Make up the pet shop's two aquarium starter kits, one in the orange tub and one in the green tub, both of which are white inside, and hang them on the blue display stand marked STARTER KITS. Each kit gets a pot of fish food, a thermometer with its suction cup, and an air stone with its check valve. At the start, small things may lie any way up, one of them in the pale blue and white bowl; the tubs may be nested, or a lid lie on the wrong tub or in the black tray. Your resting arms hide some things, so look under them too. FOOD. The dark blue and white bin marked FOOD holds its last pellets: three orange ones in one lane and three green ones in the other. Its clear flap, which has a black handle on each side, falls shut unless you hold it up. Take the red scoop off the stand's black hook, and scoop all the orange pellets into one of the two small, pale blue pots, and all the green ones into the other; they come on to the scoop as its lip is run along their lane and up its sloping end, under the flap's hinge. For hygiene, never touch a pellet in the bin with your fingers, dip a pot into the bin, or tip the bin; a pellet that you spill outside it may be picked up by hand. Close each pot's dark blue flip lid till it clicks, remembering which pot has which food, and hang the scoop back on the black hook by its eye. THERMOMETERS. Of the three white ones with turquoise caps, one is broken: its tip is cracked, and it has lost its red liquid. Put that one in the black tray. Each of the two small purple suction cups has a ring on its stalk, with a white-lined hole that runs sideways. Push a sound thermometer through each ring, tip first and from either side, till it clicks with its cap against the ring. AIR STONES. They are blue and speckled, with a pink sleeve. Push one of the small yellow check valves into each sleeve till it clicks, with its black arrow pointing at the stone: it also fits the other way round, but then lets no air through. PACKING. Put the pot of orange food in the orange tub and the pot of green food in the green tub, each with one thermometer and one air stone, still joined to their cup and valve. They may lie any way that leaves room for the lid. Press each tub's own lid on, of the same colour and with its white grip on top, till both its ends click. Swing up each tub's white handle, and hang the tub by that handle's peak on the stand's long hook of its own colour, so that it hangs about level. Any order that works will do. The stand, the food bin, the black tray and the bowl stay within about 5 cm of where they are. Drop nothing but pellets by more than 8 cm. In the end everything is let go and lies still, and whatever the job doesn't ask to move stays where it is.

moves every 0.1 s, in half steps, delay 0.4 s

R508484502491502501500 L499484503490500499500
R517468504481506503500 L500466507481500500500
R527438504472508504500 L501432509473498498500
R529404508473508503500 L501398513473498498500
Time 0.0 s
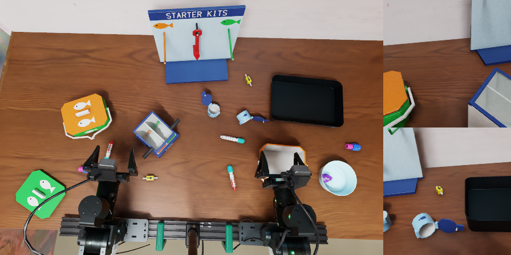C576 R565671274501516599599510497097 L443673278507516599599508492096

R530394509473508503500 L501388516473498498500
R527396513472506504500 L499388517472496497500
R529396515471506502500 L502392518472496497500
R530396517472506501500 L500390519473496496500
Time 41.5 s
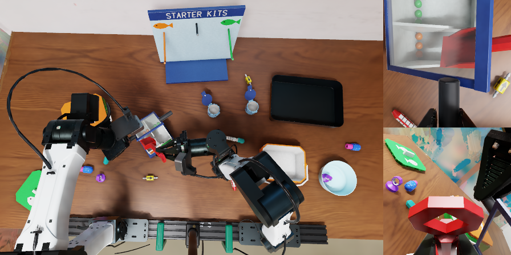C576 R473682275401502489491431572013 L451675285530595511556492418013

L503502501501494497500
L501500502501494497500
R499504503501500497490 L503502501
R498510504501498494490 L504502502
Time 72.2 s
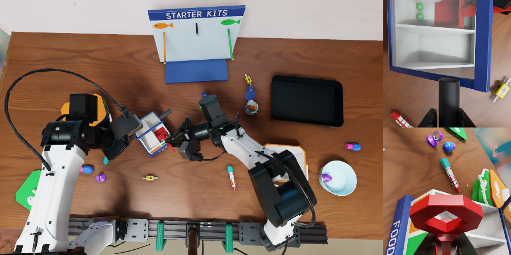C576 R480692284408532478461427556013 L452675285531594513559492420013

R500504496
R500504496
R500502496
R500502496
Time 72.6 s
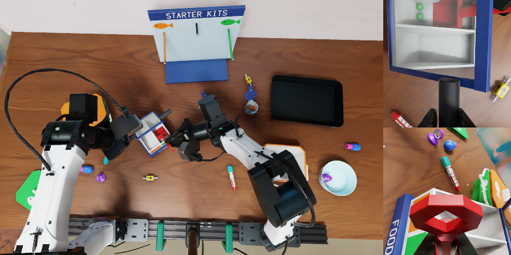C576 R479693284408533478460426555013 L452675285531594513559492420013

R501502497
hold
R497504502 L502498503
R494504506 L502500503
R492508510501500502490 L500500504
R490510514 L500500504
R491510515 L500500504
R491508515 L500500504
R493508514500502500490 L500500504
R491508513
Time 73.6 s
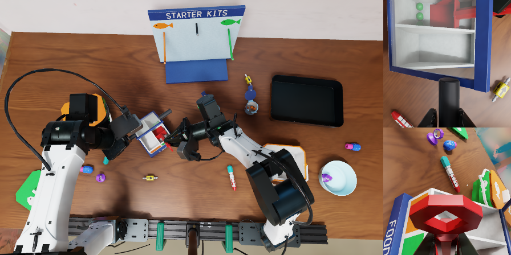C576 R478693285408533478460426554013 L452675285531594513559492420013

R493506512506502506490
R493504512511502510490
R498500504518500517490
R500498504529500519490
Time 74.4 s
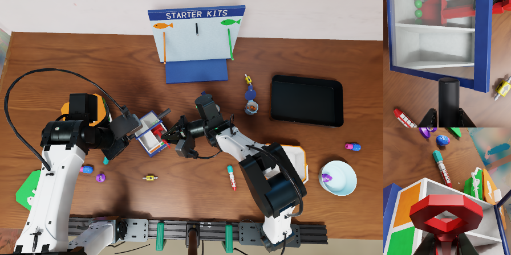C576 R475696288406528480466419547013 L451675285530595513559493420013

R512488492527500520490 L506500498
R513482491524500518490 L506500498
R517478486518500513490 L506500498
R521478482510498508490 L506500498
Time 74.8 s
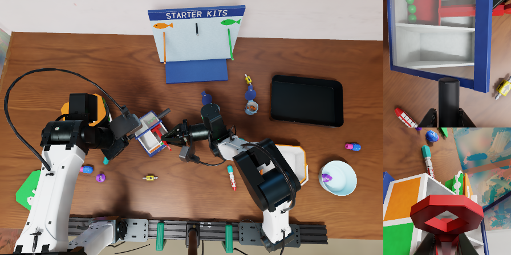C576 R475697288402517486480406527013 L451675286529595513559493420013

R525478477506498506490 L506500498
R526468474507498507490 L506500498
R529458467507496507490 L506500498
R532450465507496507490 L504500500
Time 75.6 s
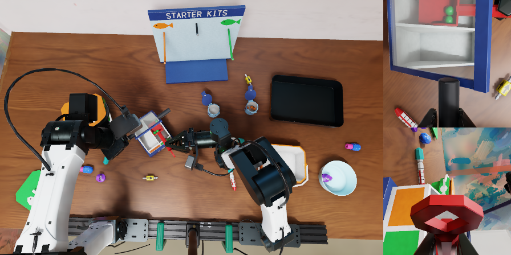C576 R479696283401509490490401513013 L451675286529595513559493420013

R521460484509496506490 L504500500
R521464489508498505490 L504500500
R521464489508498505490 L504500500
R523464488508500505490 L504500500
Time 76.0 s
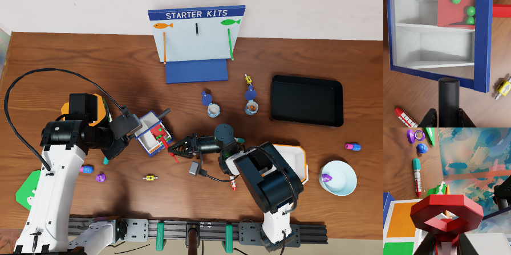C576 R481693278401508488491401512013 L451675286529595513559493420013

R524466485508500505490 L504500500
R522466490509500506490 L504500500
R517466496510500505490 L504500500
R514468500508500505490 L504500500
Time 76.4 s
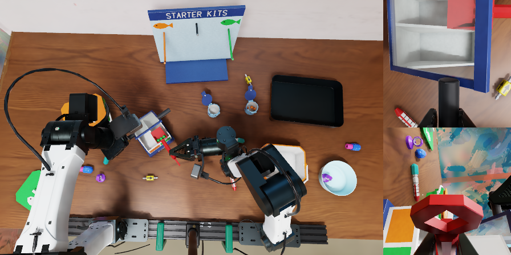C576 R483692275401507487491401513013 L451675286529595513559493420013

R514470500508498505490
R514470500508498505490
R514472500508500505490
R511478498507500503490
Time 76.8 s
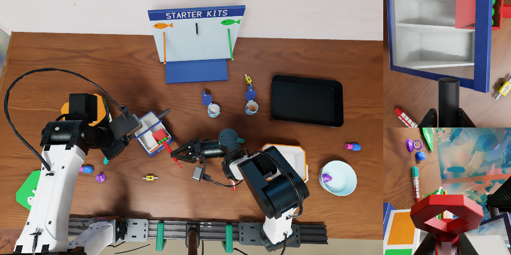C576 R484691274401507488491401512013 L451675286529595513559493420013

R505488497
R502494499
hold
hold
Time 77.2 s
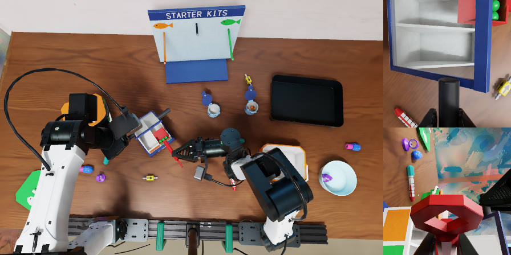C576 R485689274401506488492401510013 L451675286530595513559493420013

hold
R521504510502510499490
R539508520502520499490
R558512532502532496490
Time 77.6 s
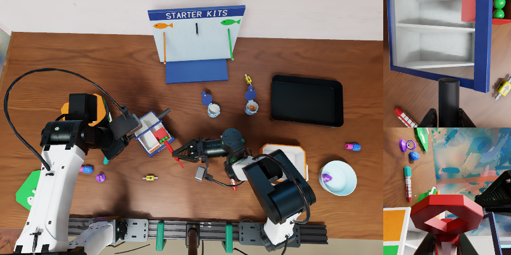C576 R485687274401506487493401509013 L451675286530595513559493420013

R568512540504538495490
R549506535505530497490
R548508538507532496490
R554512539507536496490
R570514546506544494490
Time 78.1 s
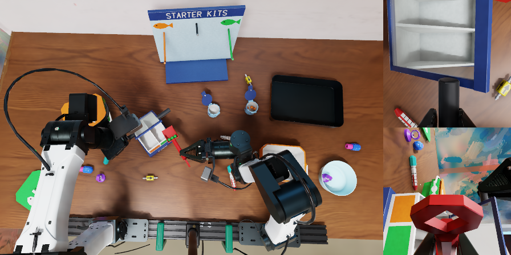C576 R491689275400507494492401511013 L451675286530595513559493420013

R573516548506544494490
R554510539506534494490
R547508536506530494490
R544508531506528494490
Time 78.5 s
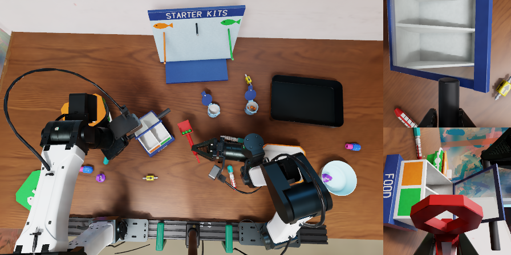C576 R501691279401509511492401512013 L451675286530595513559493420013

R545510530504528495490
R540508529504526495490
R524504523503518498490
R520504520503516498490
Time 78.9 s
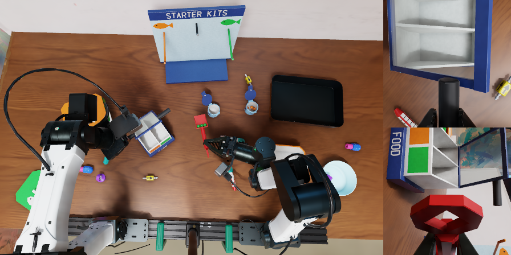C576 R511693285406512531491401512013 L451675286530595513559493420013

R519506519501514497490
R522510516499514498490
R520508516501514497490
R520510516501514497490
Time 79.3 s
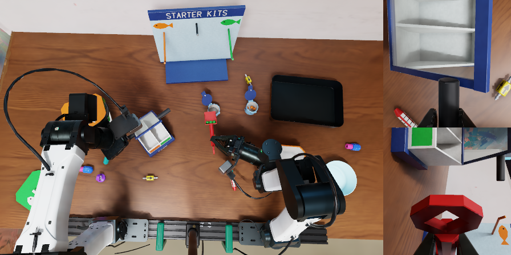C576 R517694288409513540491401512013 L451675286530595513559493420013

R520510516501514497490
R519510514501514497490
R512510511499510498490
R508510509499508498490
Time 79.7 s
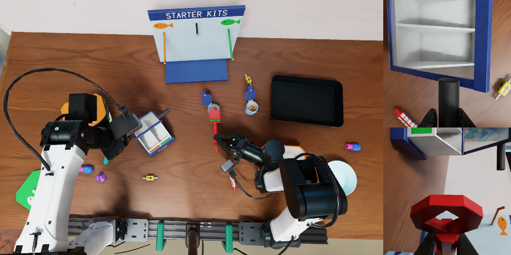C576 R519694289411513544491401511013 L451675286530595513559493420013

R505508508499506498490
R504508507
R504508507
R504508507
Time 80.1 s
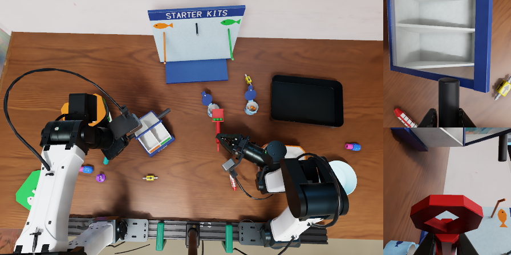C576 R521694290413514548490401511013 L451675286530595513559493420013

R504508507
R503508505
R501506502
R501504502
R498502501
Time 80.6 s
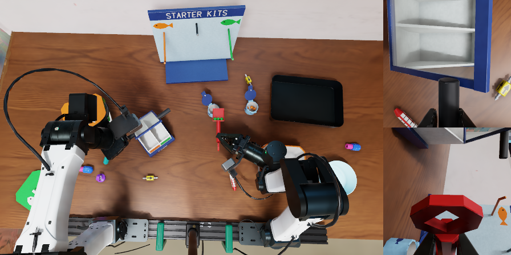C576 R522694291414514549490401511013 L451675286530594513559493420013

hold
hold
hold
hold
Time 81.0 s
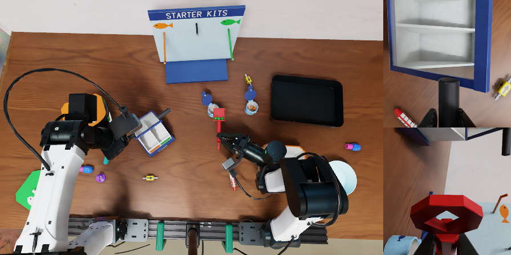C576 R522695291415515550490401512013 L451675286530594513559493420013

R498502501500500496490 L507508493508502505500
R497504502497502492490 L510518486515502509500
R496502505497504488490 L514530477525502517500
R497490509504504483490 L514538474528500525500
R495486510505504482490 L514544474530500528500
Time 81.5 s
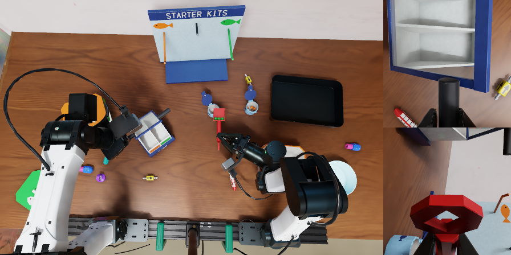C576 R522696291415515550490401513013 L451675286530594514559493420013

R494486513507504481490 L513548475529498531500
R494484516507504481490 L509554477529498531500
R492484517509504480490 L504556481528496532500
R493482519508502483490 L499560484528496532500
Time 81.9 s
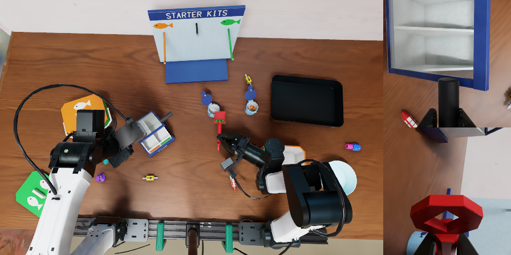C576 R523699291417524551485403521013 L452678283524593527559507420013

R494482520505502482490 L494562487529496534500
R494480520503502486490 L487560491530494535500
R492474521502500492490 L482558495531494537500
R493472519500500496490 L479548497527494535500
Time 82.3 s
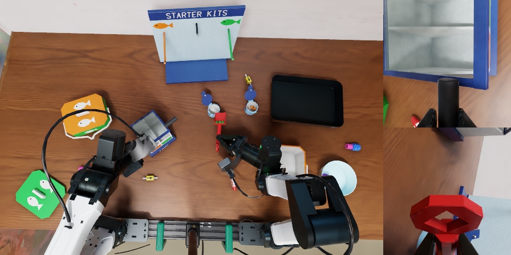C576 R523701291422534552476406525013 L456684281512588546556532424014

R494472516497498499490 L475538497522494531500
R493474514494498502490 L476524496513494525500
R491474513494498502490 L478518495506494520500
R493476512492500503490 L478512495504494517522
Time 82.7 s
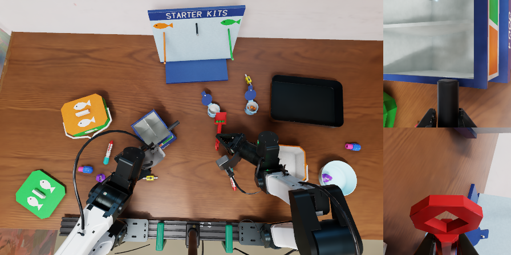C576 R523702292426544551468410530013 L458693280500578563550554433014

R494476509492500503490 L478512495503494515522
R494476509492500503490 L473504498505492516512
R494478506493500504490 L466494505509488518500
R494478506493500504490 L466494505509488518500
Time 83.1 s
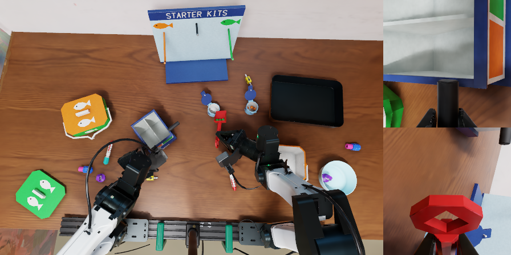C576 R522701294426547549467412534013 L457696280496573568547562437014

R494478506491500504490 L466494505508488516500
R494476506489500505490 L471484495507488515500
R494478506489500505490 L475472487508488512500
R493478504490500506490 L485456476509490506500
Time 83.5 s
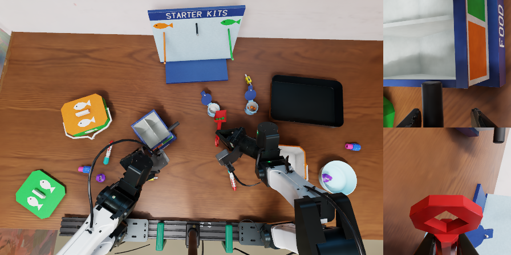C576 R522700294426550546466414539013 L459698279499575566545560434035

R494478502490498506490 L493444474508490502500
R494478502490498506490 L500436474511490498500
R492476503490498506490 L504422483516488495500
R493478500493498507490 L502426503521484491500
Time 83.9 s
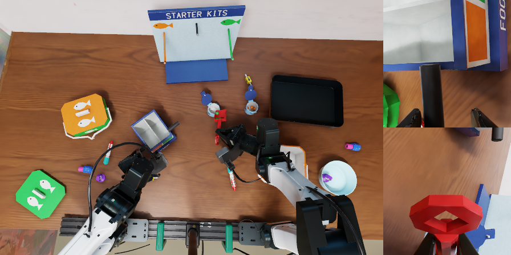C576 R522699295427552544466416543013 L456698276493575566541563434035

R493478500493500507490 L499430510521482491500
R494478499490500506490 L495436503517482494500
R493478500493500507490 L495440508517484494500
R494476502493500507490 L497446518519484493500
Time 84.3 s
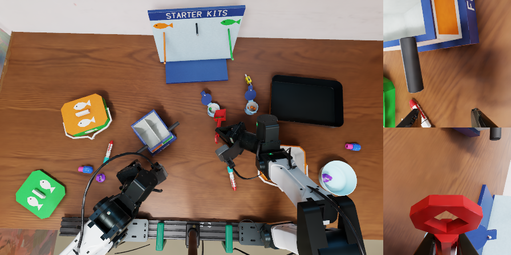C576 R522698296427554541466418546013 L457695267493578563536560429035

R496478500490500506490 L494454520517486494500
R494476502488500508490 L493460519515488497500
R495474503488500508490 L495460518515488497500
R495476503488500508490 L495460518515488497500
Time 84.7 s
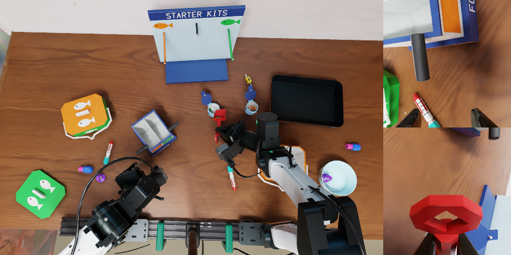C576 R522698296427555540465420549013 L457690265493576564539561431035

R495476503488500508490 L495468515512490497500
R495476503488500508490 L495482510507494500500
R494476506488500508490 L496492505
R495474508487500509490 L498496504
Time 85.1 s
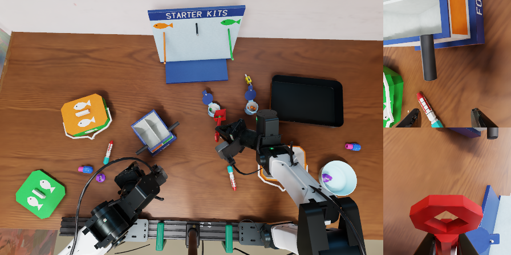C576 R522697297427558537465422552013 L457688266492575566541563434035

R495474510487500509490
R494474513485500510490
R493474512485498510490
R494474513485498510490
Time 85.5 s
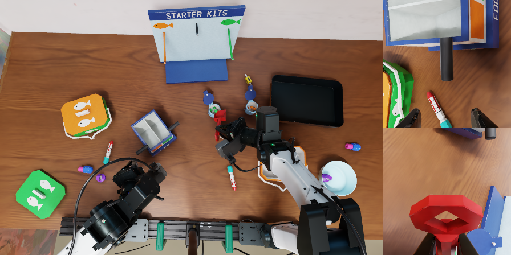C576 R522695297428560534465426557013 L457685267490572569543565438035

R494472513485500510490
R493474512487500509490
R492474510489498509490
R493478507491498508490
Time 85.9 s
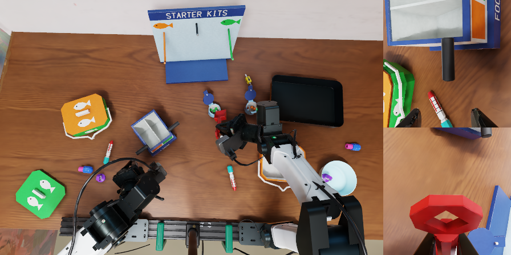C576 R522694298428563529465431563013 L457685267490572569544565438035

R494480506494500509490
R493482504497500509490
R495482503497500509490
R495482503497500509490
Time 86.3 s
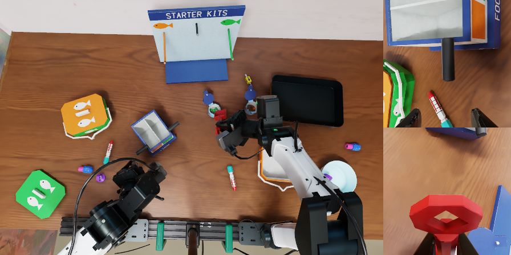C576 R522693299428564525466434567013 L457685267490572569544565438035

R495484503498500508490
R494486502497500507490
R494492499
R497494499
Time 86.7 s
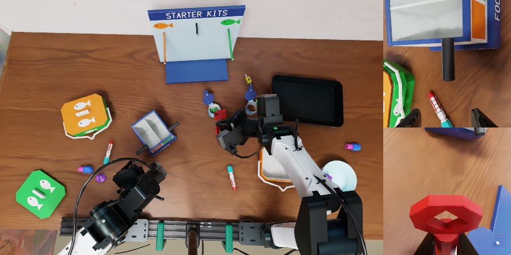C576 R522692300427564525466435568013 L457685267490572569544565438035

hold
hold
hold
hold
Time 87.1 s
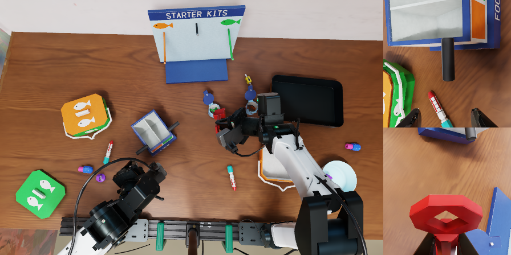C576 R521690300425562524468435569013 L457685267490572569543566438035

R501478502
R499456503
R497440514502508503490
R494430520504514507490
R490432528500526514490
R487436535496536517490
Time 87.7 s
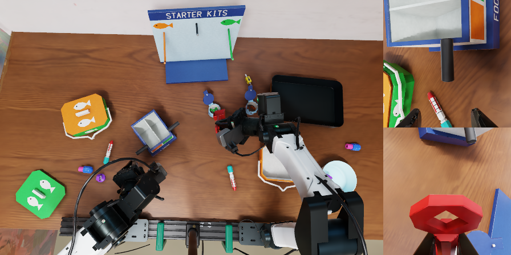C576 R521689299425563522468437571013 L457685267491572569543565438035

R483446537490544521490
R483458532484548522490
R482472528479550523490
R486484523474552522490
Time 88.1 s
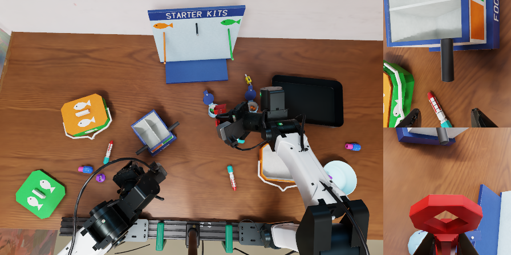C576 R521682303425560527474436573013 L457685267491572569543565438035

R489490524474552522490
R490488525477550520490
R492488529480552520490
R492488531480554520490
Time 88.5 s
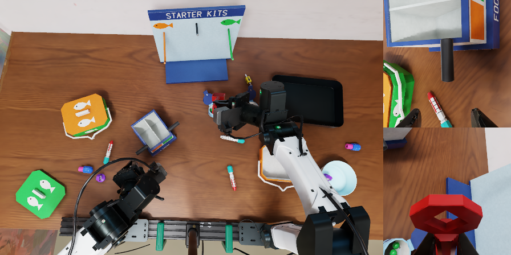C576 R517673313425550544502436576013 L457685267491572569543565438035

R494492535481556522490
R495494537481556522490
R498496542481558522490
R498498544481558522490
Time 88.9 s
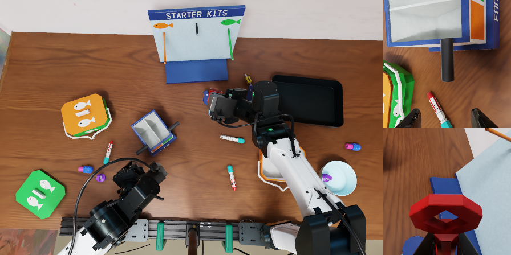C576 R514669318431546555526444579013 L457685267491572569543565438035

R496494550485558521490
R497486552488556522490
R498484553490556521490
R498484553491558523490
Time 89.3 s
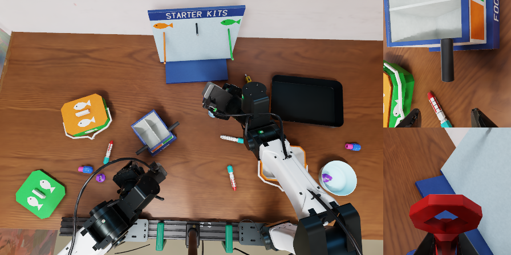C576 R512667323439545565547454575013 L457685267491572569543565438035

R497488552491558523490
R498492549488560522490
R501496547488558522490
R501494547490558521490
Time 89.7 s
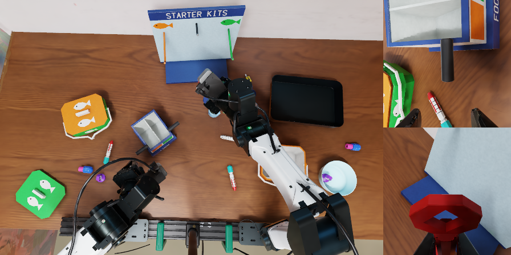C576 R509666331452545575571469563013 L457685267491572569543565438035

R502494544492558521490
R500494545492558521490
R501496542494556520490
R501498542494554520490
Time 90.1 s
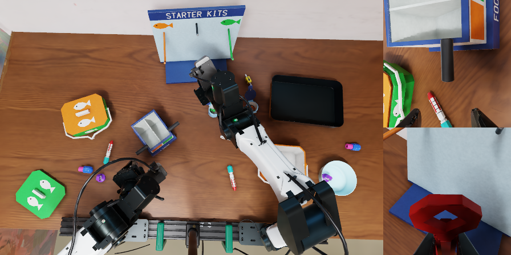C576 R507666338467547582587482546013 L457685267491572569543565438035

R503496541498546515490
R503494541502536511490
R506492527504526507490
R505492523504518502490
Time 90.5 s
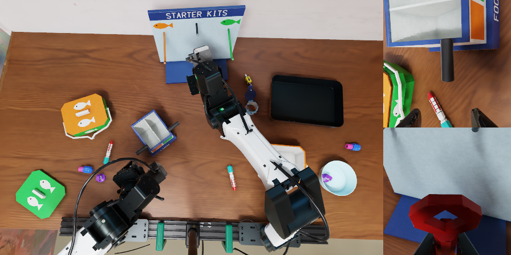C576 R505667346482551584597494525013 L457685267491572569543565438035

R504494521504512500490
R503494524505510497490
R506498520504508495490
R506498517504508495490
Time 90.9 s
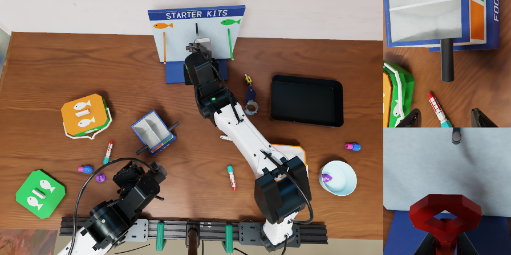C576 R505667351491552585599501510013 L457685267491572569543565438035

R506496517504508495490
R506496520504508495490
R509498521504506495490
R511498514503508493490
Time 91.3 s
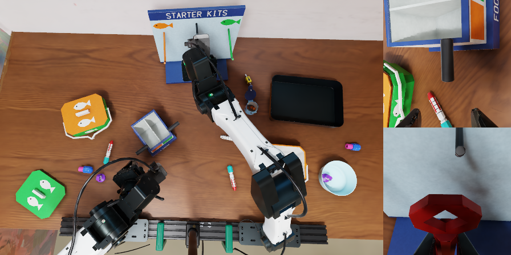C576 R504667354491552585600503509013 L457685267491572569543565438035

R514500510503508493490
R513498509504506495490
R514498507504506495490
R514498507504506495490
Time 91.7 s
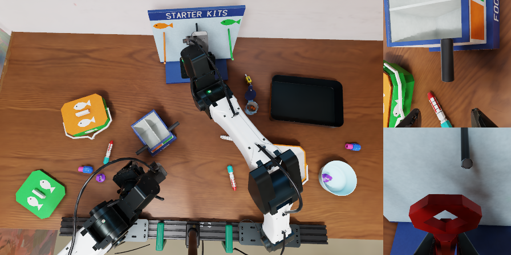C576 R503667356491552585600503509013 L457685267491572569543565438035

R513498506504506495490
R510498505504506495490
R508498505502506496490
R507500503
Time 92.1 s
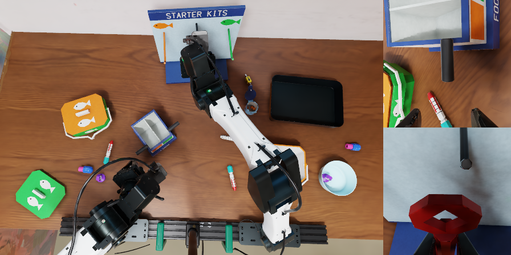C576 R503667357491552585600503509013 L457685267491572569543565438035

hold
hold
R498496501
hold
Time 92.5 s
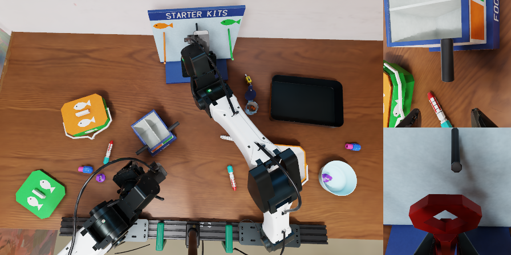C576 R504667357494551586600501506013 L457685267491572569543565438035

hold
hold
hold
hold
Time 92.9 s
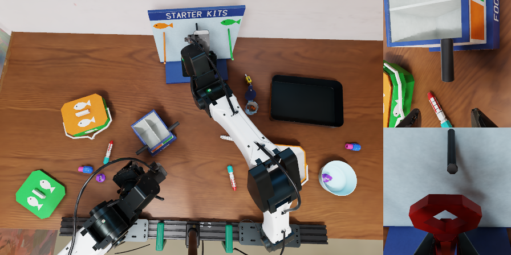C576 R505667358495551586600501505013 L457685267491572569543565438035

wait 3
R501500502502498499490
R504500507504500500490
R505500511507500500490
R507502515507500500490
R509510511
R509516511
R507512515
